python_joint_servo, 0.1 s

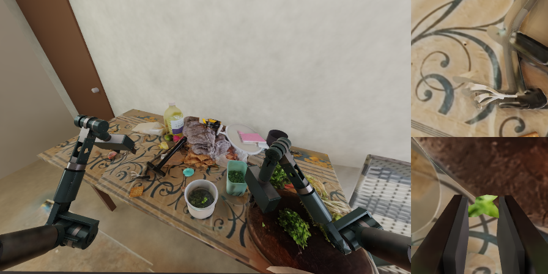R joints -57 77 60 -111 34 130 120, 424 -218 98, 1 0 -100, -97 -24 -1, 15. L joints -122 -87 104 -106 -6 109 -12, 652 407 179, 47 -3 -88, -7 -100 0, 80. Torso joints 112. Base. Camera 100 -2 673, 81 -1 -58, 0 -100 2
right.servo_j([-0.991, 1.342, 1.055, -1.940, 0.598, 2.275, 2.091])
right.gripper.move(0.015)
left.servo_j([-2.132, -1.513, 1.808, -1.845, -0.112, 1.895, -0.206])
left.gripper.move(0.080)
torso.move(0.112)
base.move(0.000, 0.000, 0.000)

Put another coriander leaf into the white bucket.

right.servo_j([-0.913, 1.448, 1.016, -1.857, 0.565, 2.308, 2.118])
right.gripper.move(0.014)
